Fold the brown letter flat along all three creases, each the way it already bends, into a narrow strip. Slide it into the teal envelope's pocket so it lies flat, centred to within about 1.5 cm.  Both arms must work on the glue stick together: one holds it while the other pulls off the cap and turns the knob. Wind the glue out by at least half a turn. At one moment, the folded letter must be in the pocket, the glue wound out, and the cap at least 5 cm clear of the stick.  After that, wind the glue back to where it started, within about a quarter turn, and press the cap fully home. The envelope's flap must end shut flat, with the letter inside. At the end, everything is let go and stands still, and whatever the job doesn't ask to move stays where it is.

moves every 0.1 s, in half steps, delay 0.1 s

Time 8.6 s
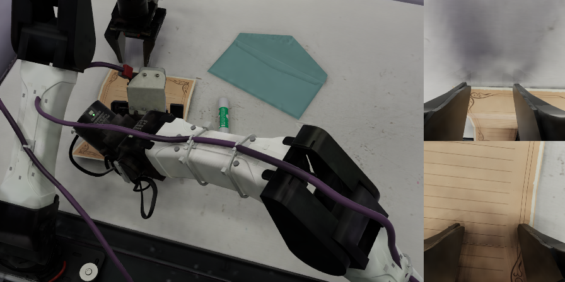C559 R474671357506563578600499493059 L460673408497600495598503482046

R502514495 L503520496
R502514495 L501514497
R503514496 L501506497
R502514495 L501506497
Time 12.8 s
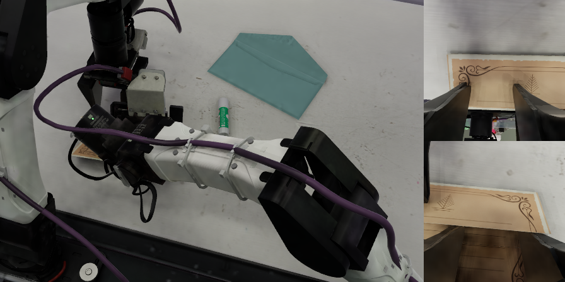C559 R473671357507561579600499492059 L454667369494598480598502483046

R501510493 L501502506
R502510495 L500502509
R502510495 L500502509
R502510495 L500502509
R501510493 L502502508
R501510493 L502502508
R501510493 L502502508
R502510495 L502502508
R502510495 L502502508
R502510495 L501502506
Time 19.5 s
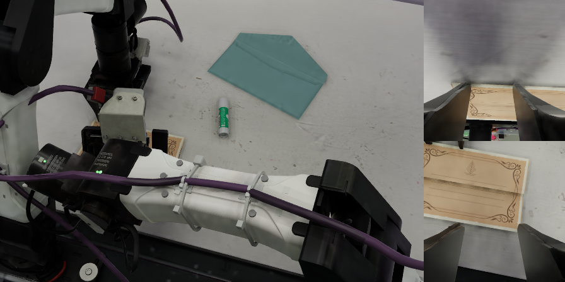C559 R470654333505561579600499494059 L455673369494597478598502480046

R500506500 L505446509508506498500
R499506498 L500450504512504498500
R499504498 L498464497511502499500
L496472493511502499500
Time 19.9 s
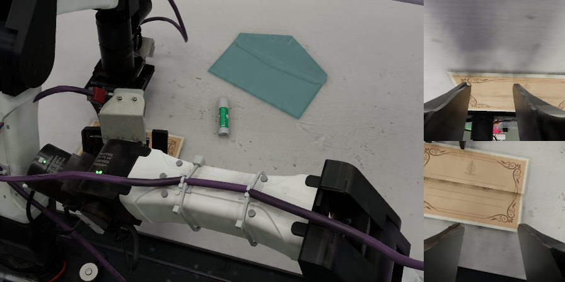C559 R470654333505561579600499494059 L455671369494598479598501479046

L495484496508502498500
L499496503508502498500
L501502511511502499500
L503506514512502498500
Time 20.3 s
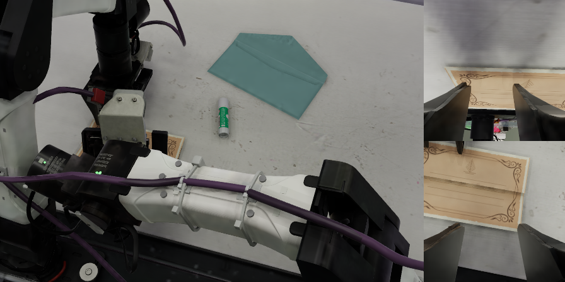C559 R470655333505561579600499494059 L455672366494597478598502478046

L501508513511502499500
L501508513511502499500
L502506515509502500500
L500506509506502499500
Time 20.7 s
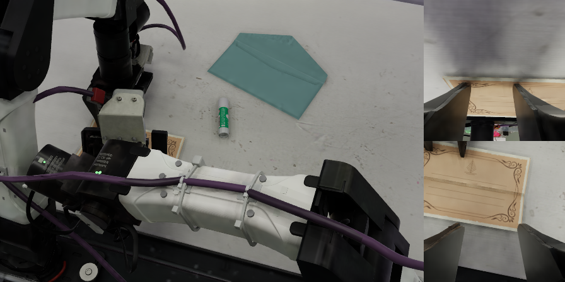C559 R470654333505561579600499495059 L455674366494598480598501478046

L500508504504502500500
L498512501503502501500
L498512501
L497512499
L497512499
L497512499
L497512499
L497512499
L497512499
L497512499
L497512499
R487516493502486499460 L497512499
R477530488504472500460 L497512499
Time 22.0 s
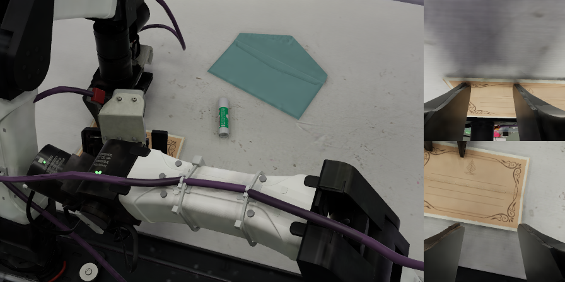C559 R470656333504561579600498496035 L455674366494598480598501478046

R467544482507460501460 L497512499
R459538477509452504486 L497512499
R446508485511452515491 L497512499
R440484495513458520500 L497512499
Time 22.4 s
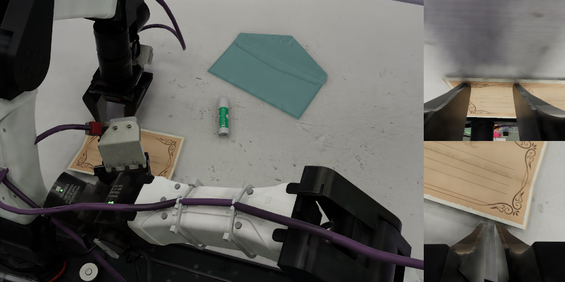C559 R469670328495563578599490514005 L455674366494598480598501478046

R446466503513468523500 L497512499
R457470506511480519500 L497512499
R470476503507488517500 L497512499
R477480504505492513500 L497512499
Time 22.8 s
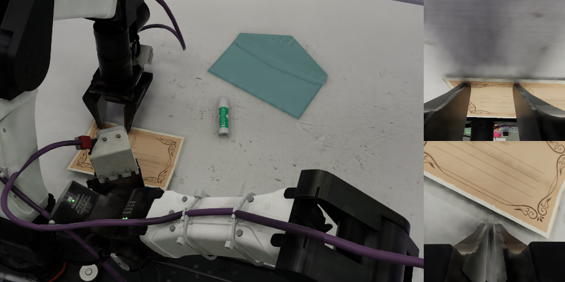C559 R464670329483560579597495525005 L455674366494598480598501478046

R485486502504494511500 L497512499
R493494499504496507500 L497512499
R496502500503498505500 L497512499
R498506501503498505500 L497512499
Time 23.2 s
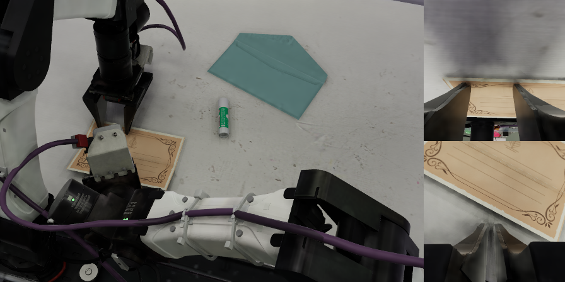C559 R462670329481558579597497526005 L455674366494598480598501478046

R499512503 L497512499
R501512502 L497512499
R503512501 L497512499
R503510501 L497512499
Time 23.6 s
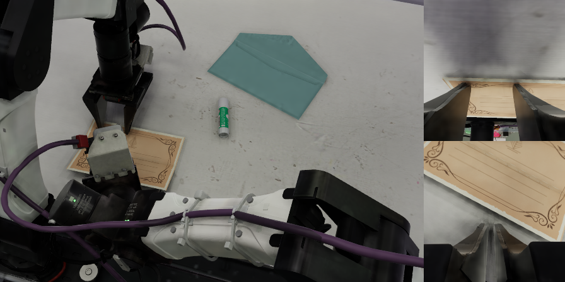C559 R462670329480557579596498526005 L455674366494598480598501478046

R503510501 L497512499
R504510500 L497512499
R504510500 L497512499
R504508500 L497512499
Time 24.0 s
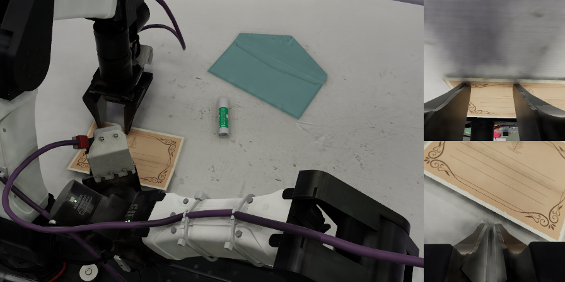C559 R462671329479557579596498526005 L455674366494598480598501478046

L497512499
R497498502 L497512499
L497512499
L497512499
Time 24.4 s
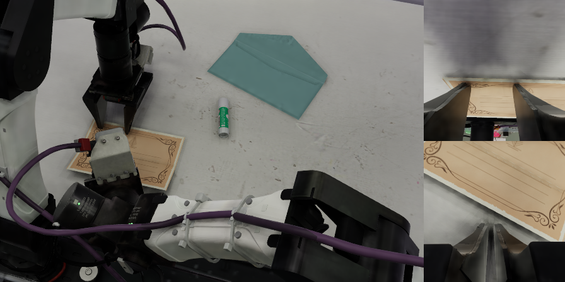C559 R462672329479557579596499527005 L455674366494598480598501478046

L497512499
L497512499
R503498505 L497512499
R505498509 L497512499
R505500513 L497512499
R506498515 L497512499
R507500517 L497512499
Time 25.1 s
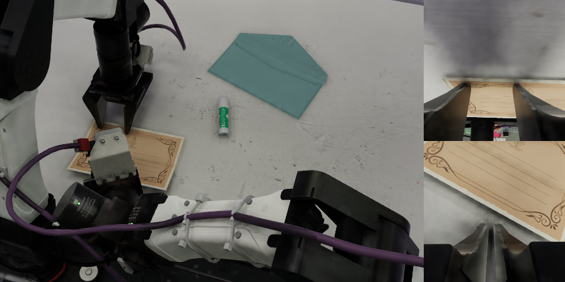C559 R462672329478557579596499528005 L455674366494598480598501478046

R510500522 L497512499
R509498520 L497512499
R507496517 L497512499
R506490515 L497512499
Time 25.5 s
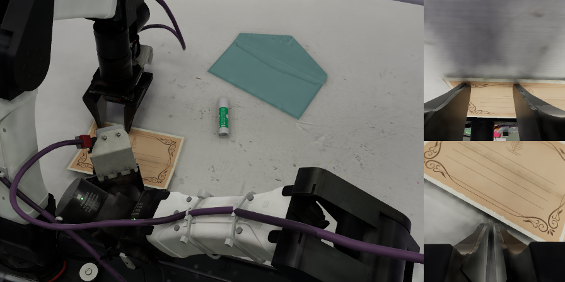C559 R462672331478557579596498528005 L455674366494598480598501478046

R506484515 L497512499
R506478519 L497512499
R507472521 L497512499
R507466526498502501500 L497512499
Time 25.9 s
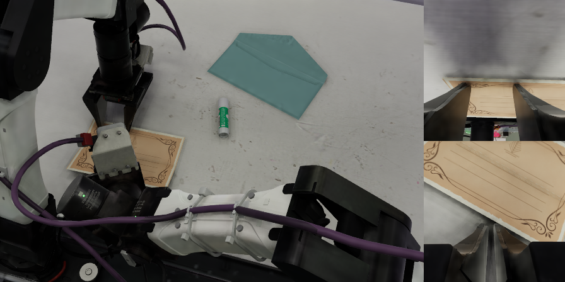C559 R463672332478557579596498528005 L455674366494598480598501478046

R508460530 L497512499
R510452542498504501500 L497512499
R514446554498506501500 L497512499
R518440568501508502500 L497512499
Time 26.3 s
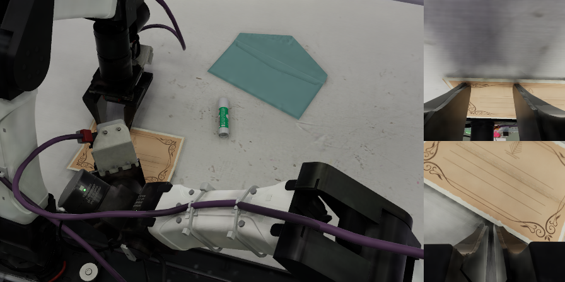C559 R463671332477560576595498530005 L455674366494598480598501478046

R522438584502512503500 L497512499
R516450562502508503500 L497512499
R507460544 L497512499
R502472531 L497512499
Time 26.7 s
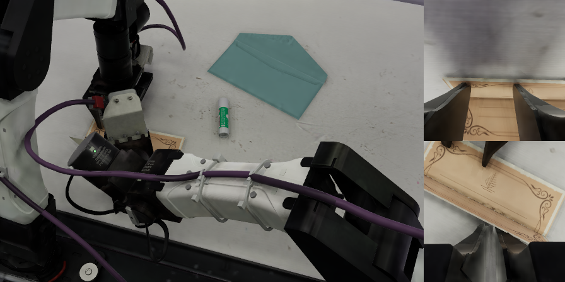C559 R467667344482559578597498524005 L455674366494598480598501478046

R499474531500500500500 L497512499
R498472533 L497512499
R502476536 L497512499
R504490532 L497512499
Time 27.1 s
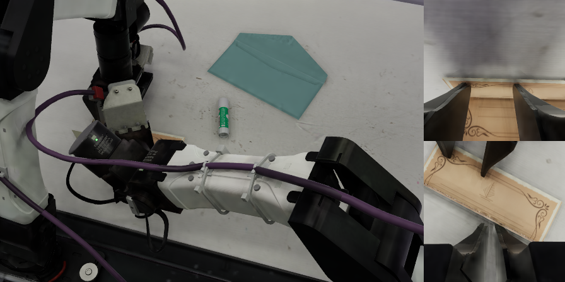C559 R466664347481559578597499525005 L455674366494598480598501478046

R506504527 L497512499
R502506524 L497512499
R500506525 L497512499
R498502522 L497512499
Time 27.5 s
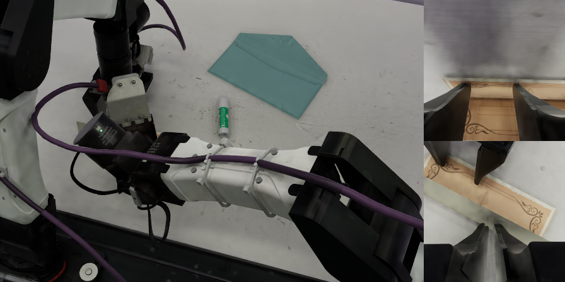C559 R468666349482560578597497525005 L455674366494598480598501478046

R495496519 L497512499
R493490516 L497512499
R492490514 L497512499
R492490514 L497512499
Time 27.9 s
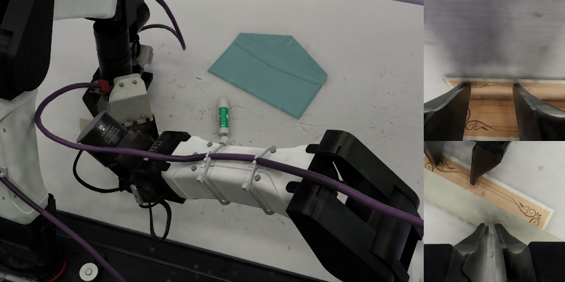C559 R468666349482560578597497525005 L455674366494598480598501478046

R492488514 L497512499
R493490513 L497512499
R497494511 L497512499
R501500506 L497512499
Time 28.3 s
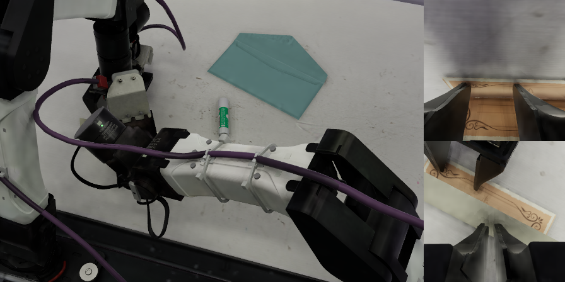C559 R467665351481559578597498525005 L455674366494598480598501478046

L497512499
L497512499
L497512499
L497512499
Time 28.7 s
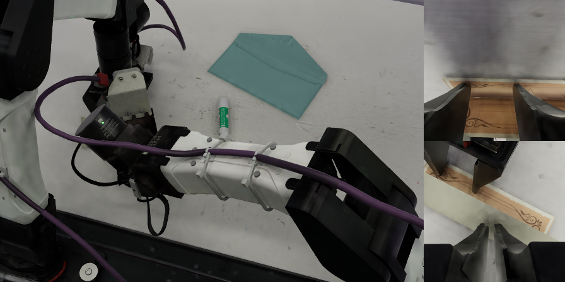C559 R467665351481559578597498524005 L455674366494598480598501478046

R500506500 L497512499
R500510504 L497512499
R500512504 L497484499498500501500
R500512504 L498458501
R500506504499500503500 L498444529512502498500
R497500504 L497430557525502495500
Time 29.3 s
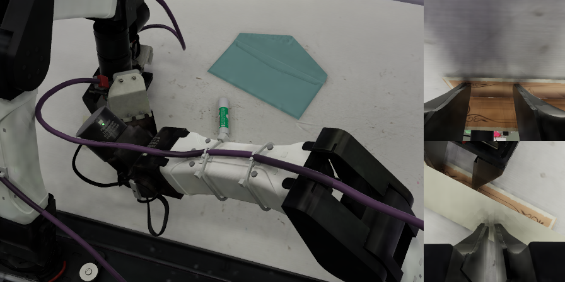C559 R467667352481560578597498525005 L455673366494598479598501478046

R497498504 L499430567531502494500
R499504503 L485428575542504490500
R499508503 L467426576550508488500
R499514503 L456424585560510485500
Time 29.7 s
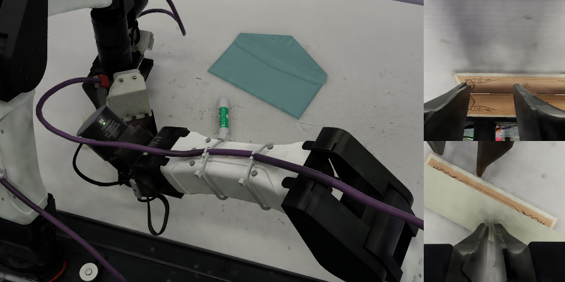C559 R467667352481560578597499525005 L454668373498599490597500477046

R501518502 L449428586562514484500
R503520501 L452436586562516484500
R504522500 L455440587562518484500
R506522499 L463444585562518484500
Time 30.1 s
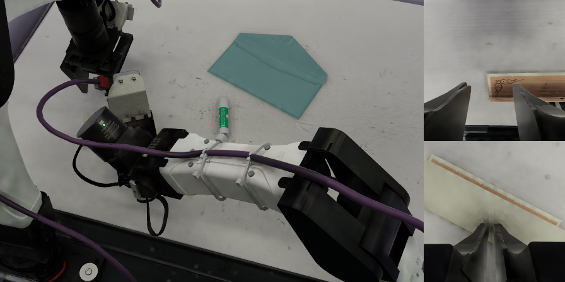C559 R466668352480559578597500525005 L446661381504599513596499473046

R508524498 L470442581557516484500
R510526497 L479440576554514486500
R511526496 L488446564544512489500
R513526495 L490450556539510492500
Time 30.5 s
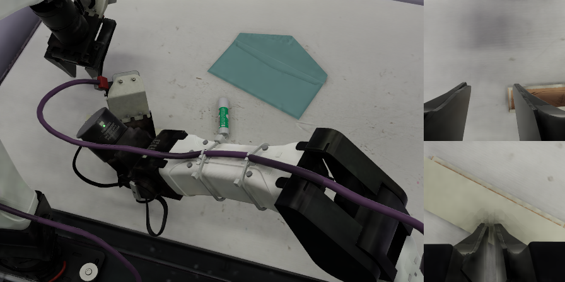C559 R465668353479558579597500525005 L441658388511595530595499468046

R513524495 L492452551536510491500
R513524495 L490450547535508492500
R513522495 L489448545535506492500
R515524494 L489446545535506492500
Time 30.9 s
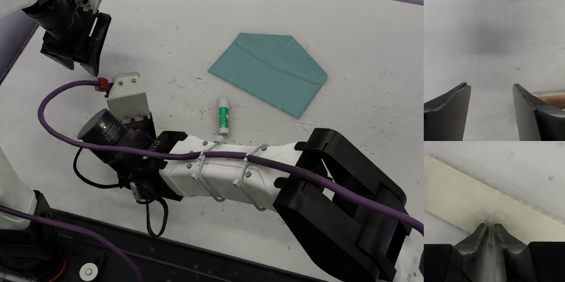C559 R465669353479558579597500525005 L440657391515592536594498466046

R515524494 L490446544533506493500
R515524494 L490446543533506493500
R513520495 L492450539531504494500
R513520495 L495452532528504496500
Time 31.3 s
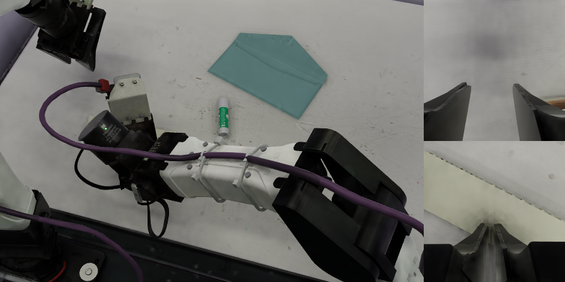C559 R466670352480558578597500525005 L438656394518590541593498464046

R513520495 L498452529524504498500
R513520495 L498452529521502497500
R511516496 L498454529521502497500
R506508499 L498454529521502497500
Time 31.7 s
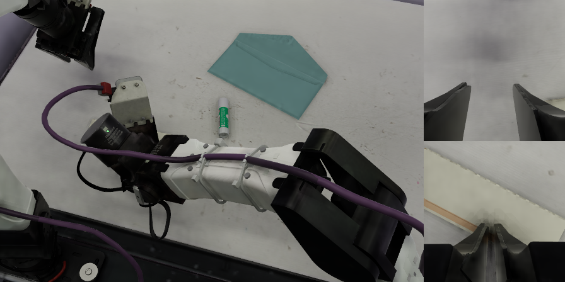C559 R467671352480559578597500525005 L438656394518589542593498463046

R506506499 L497456527520502498500
R505506497 L498466522515500498500
R505506497 L499480514509500500500
R505506497 L501492511
